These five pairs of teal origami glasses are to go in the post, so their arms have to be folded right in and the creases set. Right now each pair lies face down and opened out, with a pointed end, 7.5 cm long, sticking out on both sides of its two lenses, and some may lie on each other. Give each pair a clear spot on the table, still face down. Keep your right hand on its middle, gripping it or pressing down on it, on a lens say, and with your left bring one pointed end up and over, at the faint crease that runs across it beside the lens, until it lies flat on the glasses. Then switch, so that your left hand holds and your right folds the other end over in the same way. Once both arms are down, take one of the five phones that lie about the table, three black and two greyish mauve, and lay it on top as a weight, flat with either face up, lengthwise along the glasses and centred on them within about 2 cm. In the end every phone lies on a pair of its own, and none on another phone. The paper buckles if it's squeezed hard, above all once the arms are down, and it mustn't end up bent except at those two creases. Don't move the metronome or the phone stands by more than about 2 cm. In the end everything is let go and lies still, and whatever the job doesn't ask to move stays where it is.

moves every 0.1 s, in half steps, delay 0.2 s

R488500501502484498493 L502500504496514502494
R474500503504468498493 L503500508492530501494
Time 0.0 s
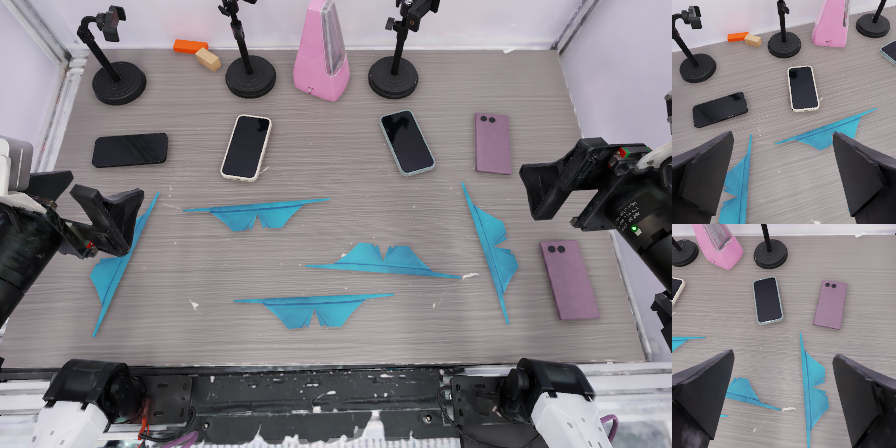C568 R569603309485533593599511512086 L433605305524520595597503475087

R445500507504452496480 L509500515488544503485
R423500511506444497484 L525488516489558505489
R402496515508442497476 L545470514497568506483
R390488514512442497486 L549464513503570506489
R404486513514452497491 L541466508506558505493
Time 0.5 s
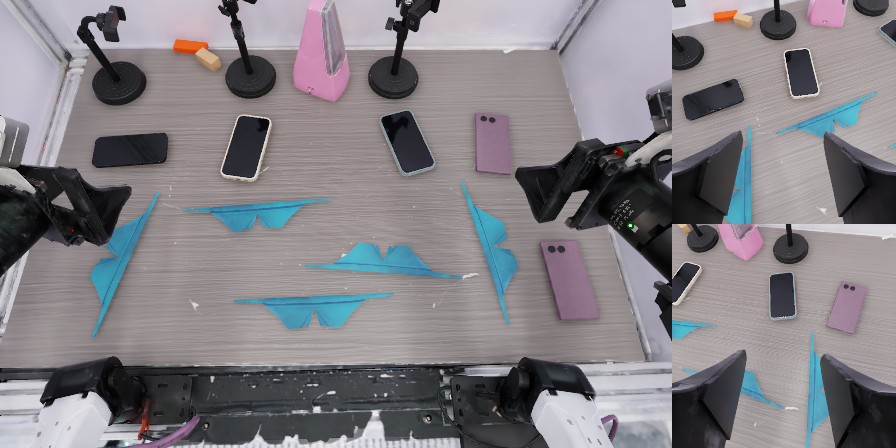C568 R561605310467534588594511532061 L431610310537532587592498462068

R410484514514458497485 L535468507507552507488
R410484516514462497485 L531470509505548507489
R402484517512462497489 L529468513507546507492
R400482521514464499486 L525468516505546507489
R405476523516468500487 L523474516506544505490
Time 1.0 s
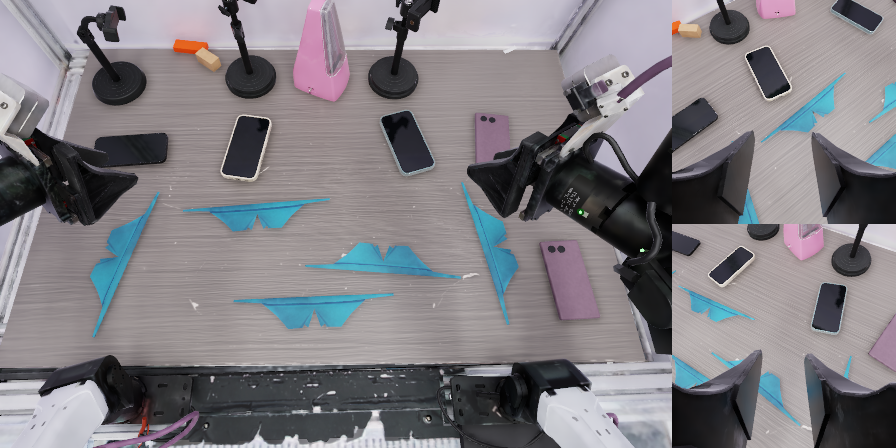C568 R543606311443534575581509558038 L435610315559537572578496438050

R405464525518470500491 L523476514504544504493
R432458520520478502500 L522476504506536503500
R430444519524478504486 L524476502506536503493
R426442521524478504486 L524476502506538503493
R405444523522472504490 L525474510504542502494
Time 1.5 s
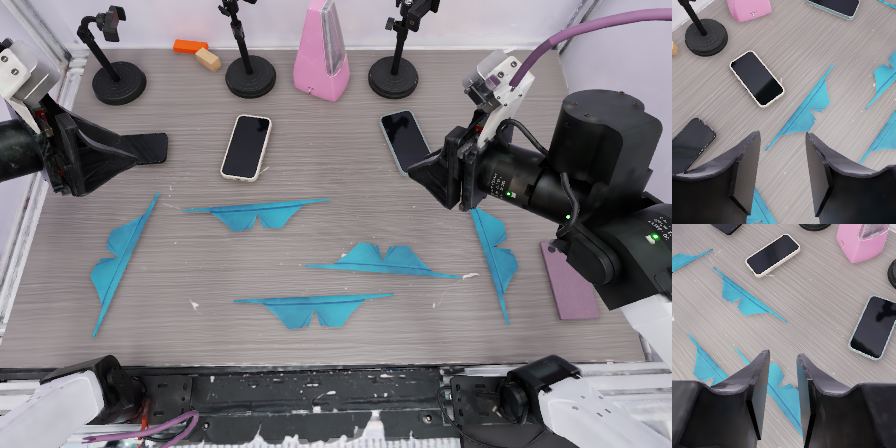C568 R527611314431538562570510571021 L436610320570541559566496425038

R426450521520478504500 L524478506504536500500
R428454519520478504489 L528496501502536500500
R424452517520474506489 L531508495502538500500
R404446519520468506495 L532514503504542500500
R420450514517472508500 L528506501504536496500
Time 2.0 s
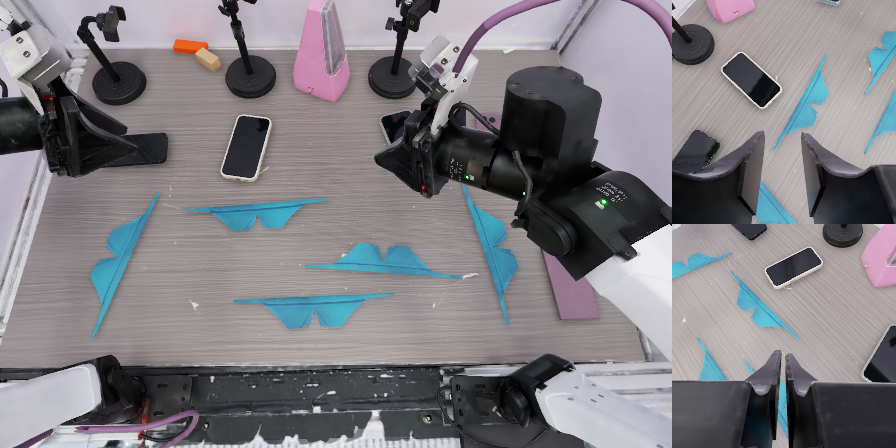C568 R514610317424538553559507580000 L437612325576545546553497415033

R419460510517470508500 L526520498504534496500
R417466506517468508500 L526530497506534497500
R399466508517462508500 L528546501506538497500
R417466506515468507500 L526532500507532495500
R423480503515468509500 L524536500507528495500
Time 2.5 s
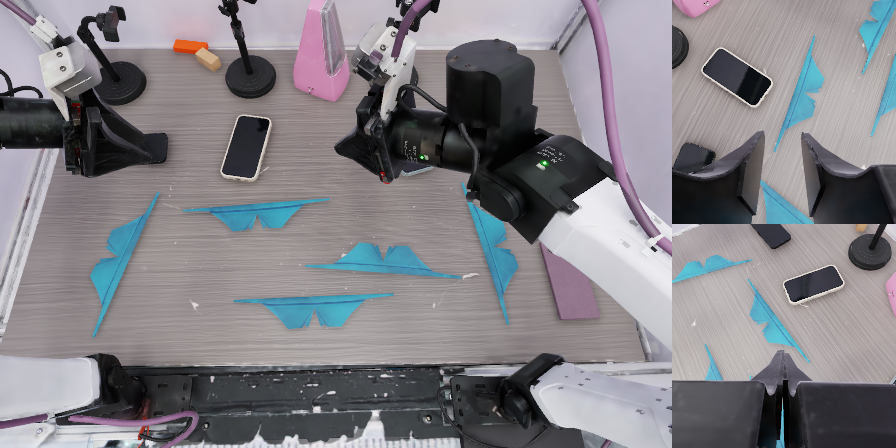C568 R499611320417538540546506589000 L439623327581550530537496407033

R428490501515468509500 L522536498509526495500
R413498504515462509500 L524552498507528495500
R425492503515468509500 L523546494503524492500
R434502502515468509500 L521556490501522492500
R440506498515468511500 L519558488501520494500
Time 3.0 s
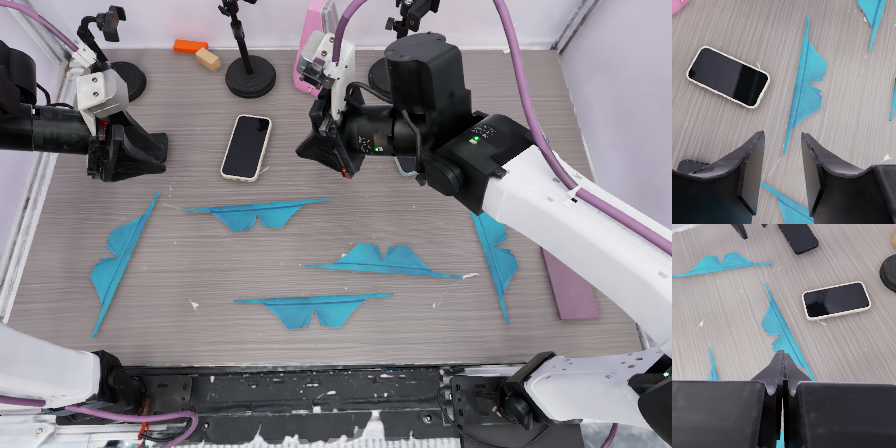C568 R487619322412539527531506595000 L440635329584551520524498403033

R432518499517464514500 L521570488501522494500
R442510498515470511500 L519554492501518494500
R446516497513470511500 L517558494502516496500
R450516495515470511500 L515560495504514496500
R448528497515466513500 L515574493504514498500
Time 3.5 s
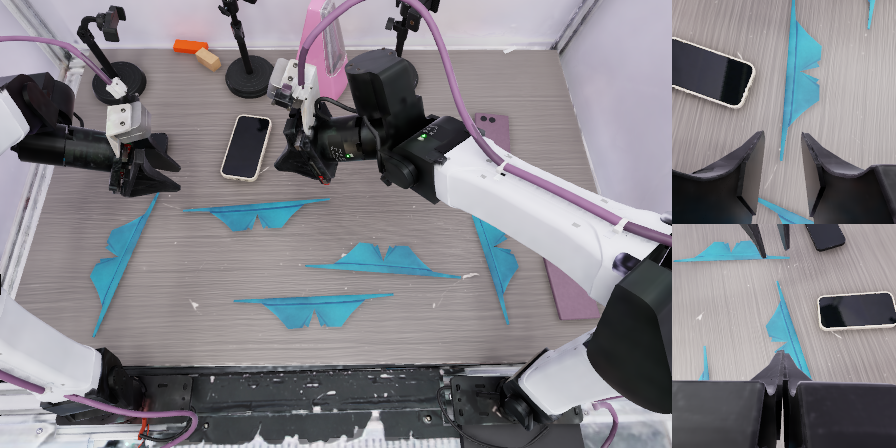C568 R480631323410540515519506598000 L441647328585551511515496401033

R456520496513472511500 L513560493502512498500
R460528494513472511500 L511556495504508498500
R462528494513472511500 L510548499506506497500
R463542492513470513500 L510558497504506496500
R469536491509474509500 L510546497500504496500
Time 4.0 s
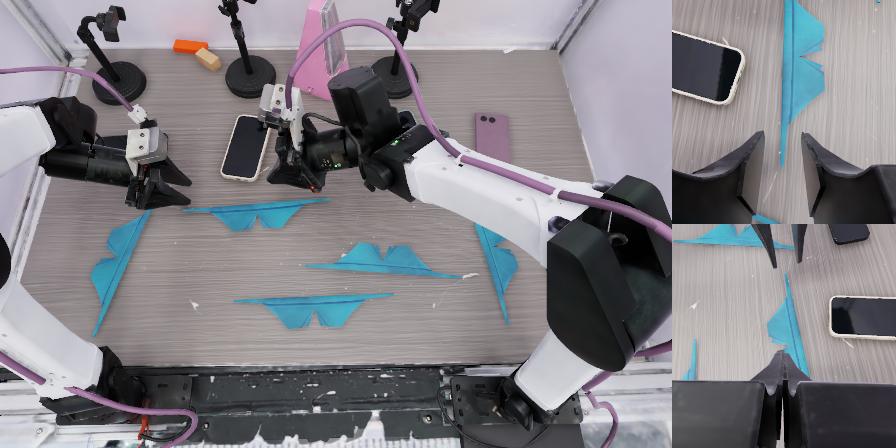C568 R475641323408539505508505600000 L441660328585551508511498401033

R473542489509476509500 L510534497
R477544490509478511500 L510518497
R479552492511478511500 L511516495
R483550488507480509500 L511514491498504496500
R489550485505484507500 L511510489496504496500
